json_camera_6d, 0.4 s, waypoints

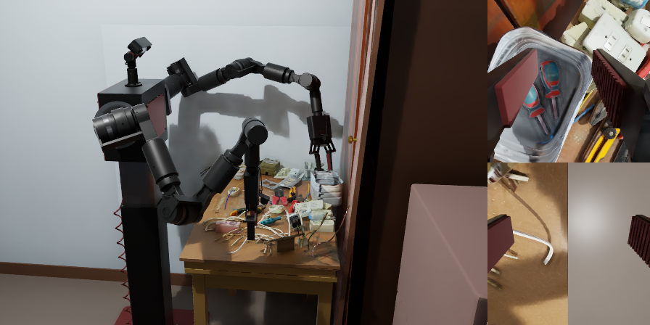R 29 229 1514, 1 94 34, -11 34 -93, 86. L 336 22 1930, 11 99 -9, -91 7 -42, 46. Camera 847, 0 -94 -34
{"right": {"position": [0.029, 0.229, 1.514], "rotation": [0.994, 0.025, -0.108, -0.110, 0.339, -0.934], "gripper": 0.086}, "left": {"position": [0.336, 0.022, 1.930], "rotation": [0.405, -0.133, -0.905, -0.907, 0.065, -0.416], "gripper": 0.046}}

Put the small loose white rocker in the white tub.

{"right": {"position": [0.029, 0.229, 1.514], "rotation": [0.994, 0.024, -0.107, -0.109, 0.340, -0.934], "gripper": 0.086}, "left": {"position": [0.257, 0.076, 1.884], "rotation": [0.065, 0.016, -0.998, -0.996, 0.068, -0.064], "gripper": 0.048}}
